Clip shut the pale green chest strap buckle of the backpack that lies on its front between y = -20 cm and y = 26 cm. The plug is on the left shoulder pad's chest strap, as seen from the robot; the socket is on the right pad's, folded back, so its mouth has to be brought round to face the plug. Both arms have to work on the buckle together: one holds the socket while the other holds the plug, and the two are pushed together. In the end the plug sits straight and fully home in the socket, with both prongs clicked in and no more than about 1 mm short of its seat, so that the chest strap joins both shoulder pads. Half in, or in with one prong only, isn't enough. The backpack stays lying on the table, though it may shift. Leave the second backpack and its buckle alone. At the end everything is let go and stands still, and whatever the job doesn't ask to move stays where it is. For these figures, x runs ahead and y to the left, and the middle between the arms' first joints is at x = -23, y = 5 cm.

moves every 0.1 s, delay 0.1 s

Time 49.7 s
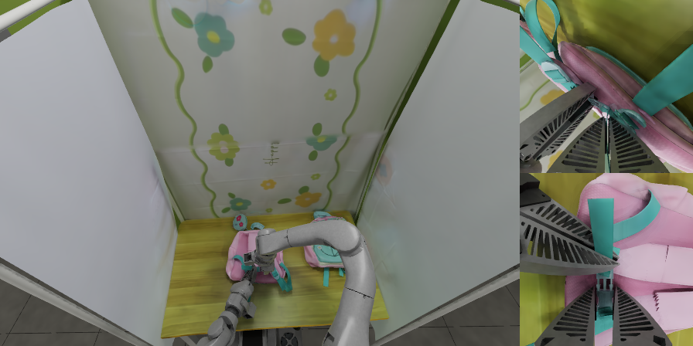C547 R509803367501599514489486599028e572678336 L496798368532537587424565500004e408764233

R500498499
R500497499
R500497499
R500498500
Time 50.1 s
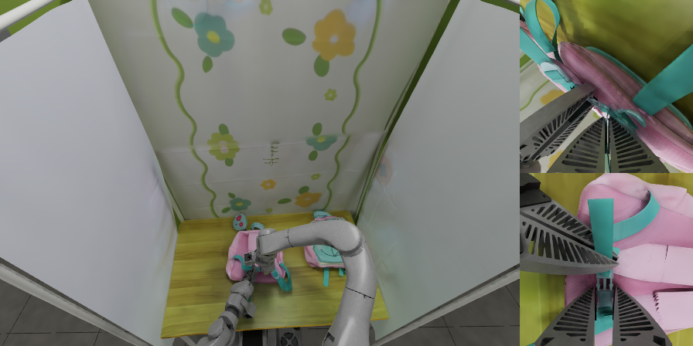C547 R509802367500599514489486598028e572678335 L496798368532537587424565500004e408764233

hold
R500498499
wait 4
R500499499
R500498499
R499499499
hold
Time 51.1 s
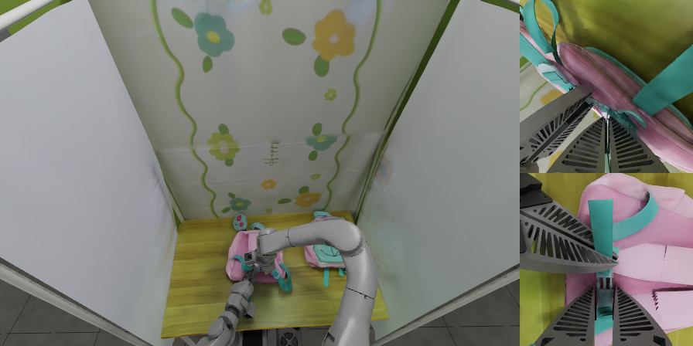C547 R509801367500599514489486598028e572677335 L496798368532537587424565500004e408764233

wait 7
R499501500
hold
R499501500
R498500500
R498500500
R498500500
R498501500
hold
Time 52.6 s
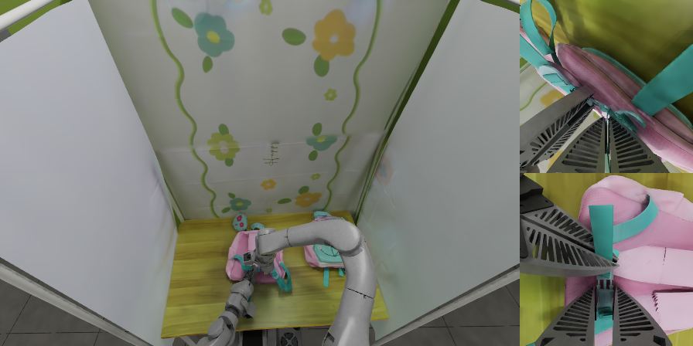C547 R508801367500599514489486599028e572677336 L496798368532537587424565500004e408764233

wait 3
R499500500 L501500500
R498500500 L503500501
R498501500 L504500501
R498501500 L503499501
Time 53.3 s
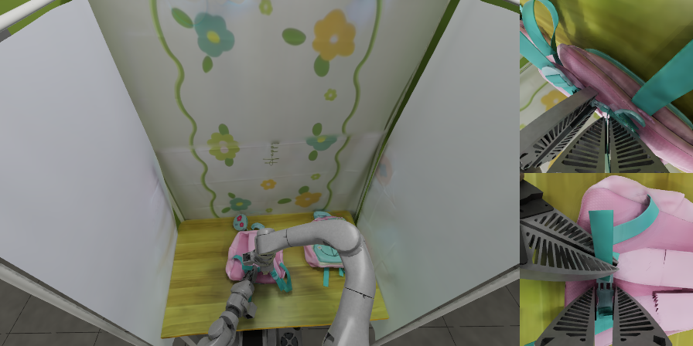C547 R508802367500599514489487599028e571678336 L497798368532537587425566500004e408764233

R497500500 L503499501
R496500500 L504499501
R496500499 L504500500
R497501500 L503500500
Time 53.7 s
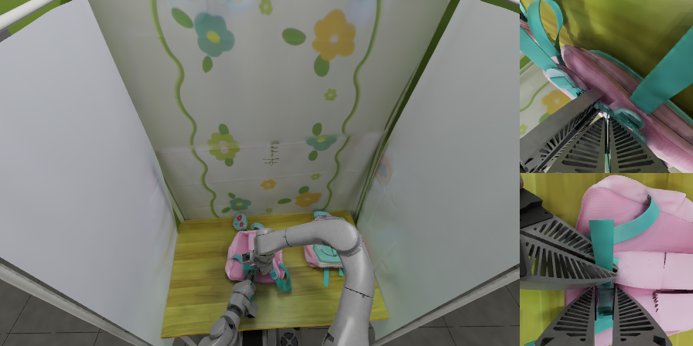C547 R507802367500599514490486599028e570678336 L498798369532537587425566500004e409765233

R498501500 L503500501
R497500500e497495500 L504500501
R497500499e497494500 L503500500
R496499499 L503499500
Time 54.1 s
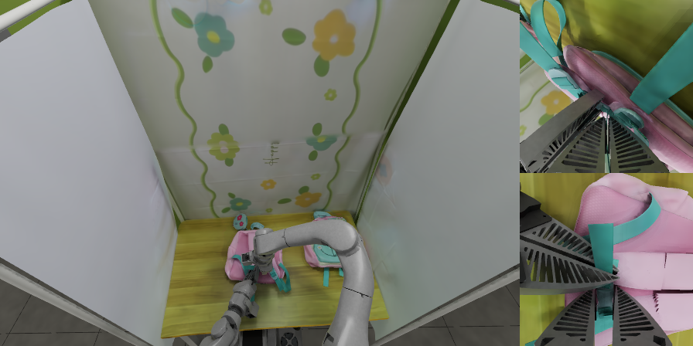C547 R507802367501599514490486599028e570678336 L499798369532537587424565500004e410765234

R496499499 L503499500
R496499499 L503499500
R496499498 L503499499
R496500498 L503499499
R496500498 L503500499
R496499498 L503500499
R497499498 L503499499
R497500498 L503499499
R496500498 L503500499
R496500498 L503500499
R496500498 L502499499
R496499498 L502499499
R497499498 L502500499
R498500498 L501500499
R498500498 L499500499
R499499498 L497500498
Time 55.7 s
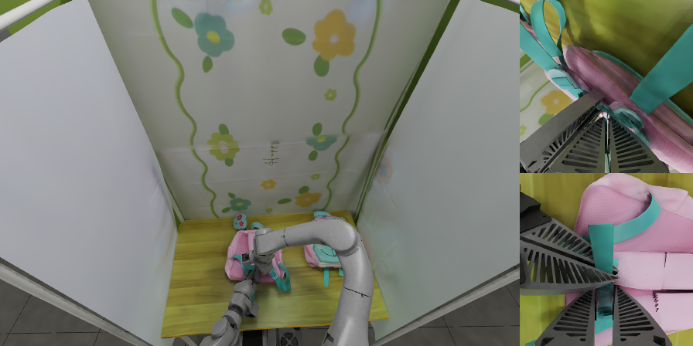C547 R507802367501599514490486599028e569677336 L498798369531537587424565500004e410765234

R500499499 L496501498
L497501499
L498501500
L498500500
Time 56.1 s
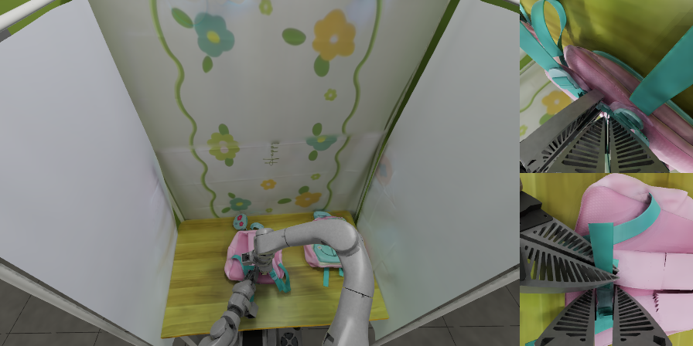C547 R506802367500599513490487599028e570677336 L498798368532537587424565500004e409765233

L498500500
L498501500
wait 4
R500500500 L501500501
R499500500 L503500501
R498500500 L504499501
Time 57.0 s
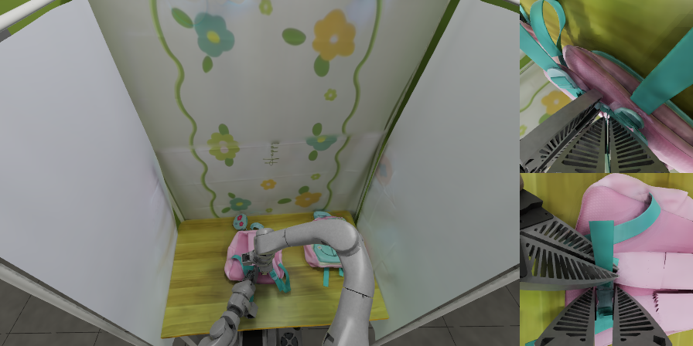C547 R507802367500599513489487599028e570676336 L498798368532537587424565500004e409765233

R497500500 L505499501
R498502499499500503490 L504500500500500503497
R498503499499500506490 L504501500500499505497
R498504499499499507490 L505502500499499506497
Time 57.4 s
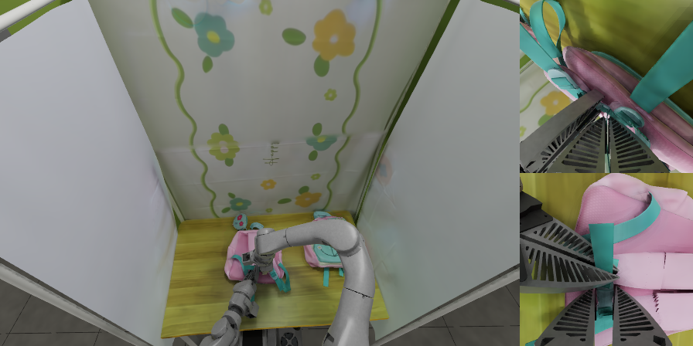C547 R507802367498599513490487599028e572677335 L498798369530538587423564499004e410765234

R498504499499499507490 L505502500499500506497
R498504499499499507490 L505502499499500506497
R498505499499499508490 L505502499499500507497
R498504499499499505490 L505502499500500504497
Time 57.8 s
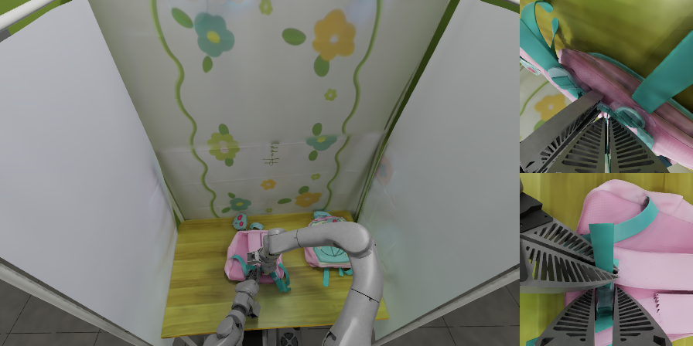C547 R507803367489599512490487599028e579678333 L499798369526541587418557497004e413767236

R498503499 L504502499
R498503499 L503503499
R498503499 L503502499
R498503499 L503502498
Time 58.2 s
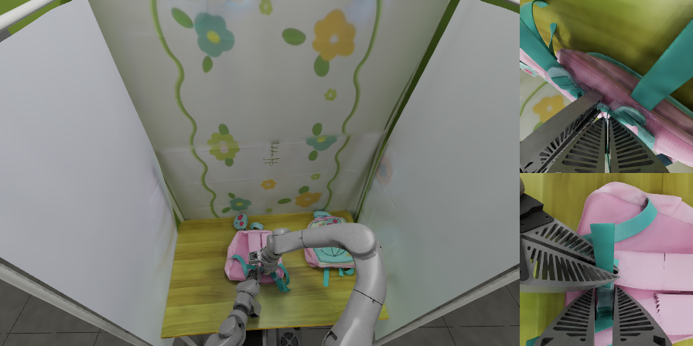C547 R507803367487598511489487599028e582678332 L499798369524541588416555497004e414768237

R498503499 L503502498
R498503499 L503502499
R498503499 L503502499
R498503499 L503502498
R498503499 L503502498
R498503499 L503502499
R498503499 L503502499
R498503499 L503502498
R498502499 L503502498499501500514
R498501499 L502501499499501500507
R498501499 L500497491499500500505
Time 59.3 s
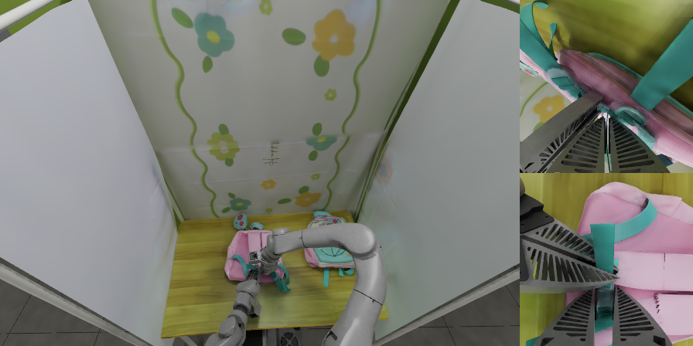C547 R507803367487598511489487599028e583678332 L500798369525541588417555498008e414767236

R498502499 L496495484
R498502499 L495493480
R498502499 L494492479
R498502499500500500514 L493489481500500501505
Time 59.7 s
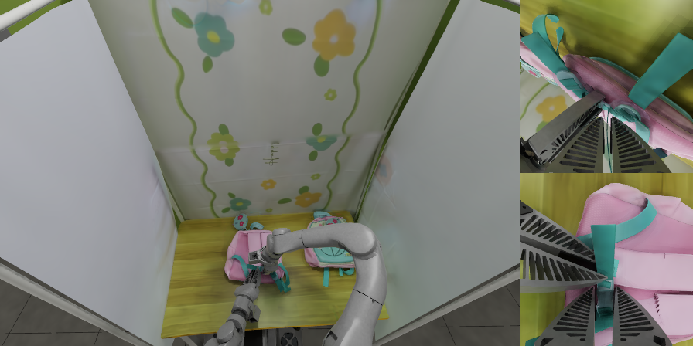C547 R507803367486598511489487599028e583678332 L498796363525542587417555497011e412766233

R498502499500500500510 L493487483500500501505
R500492498500500501509 L493486484500500500508
R501483494 L492487483500500500506
R505478494499500500509 L491488485500500501508
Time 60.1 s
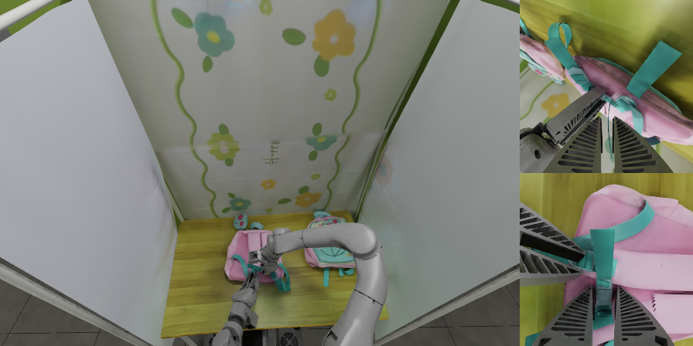C547 R507801367486598512489486598035e583677331 L496790357525542587417555498018e408762228

R508479497500501500508 L492489488500500501506
R508482498500501500505 L494491491
R505490497 L496496495
R504492498499500500508 L496496496500499501506
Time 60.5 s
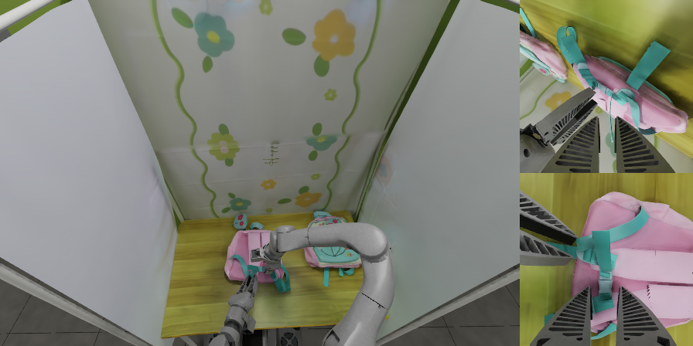C547 R509794366486598512489486598043e586672328 L494786352526542587417555498024e405759225

R505492497499500500507 L495495496500499501506
R504491499e506500496 L497496495
R503492500e505501497 L498497495
R502494499 L497498496
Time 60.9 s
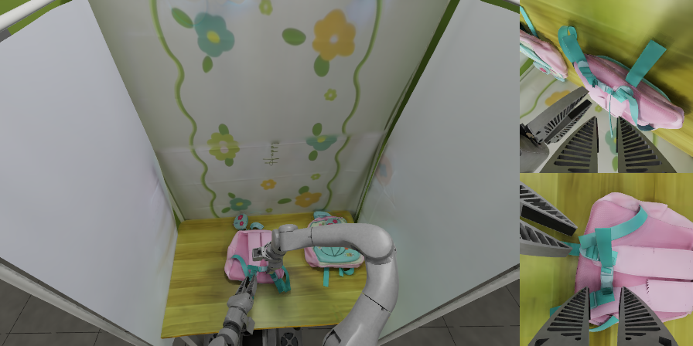C547 R511791365486598511489487599049e588671327 L493784351525542587416555497029e404758223

R502495499 L497498497
R502494500 L497497497
R502494501 L497496498
R502495500 L497497498
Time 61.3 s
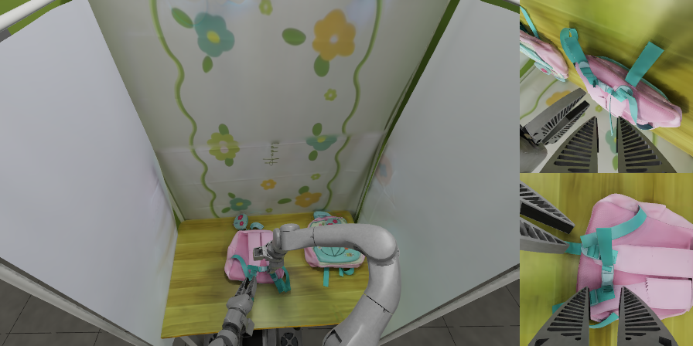C547 R512789365486598511489487599049e589670326 L493784349525542587416555497029e404757222

R502497500 L498499499
hold
L498500501
L498500501
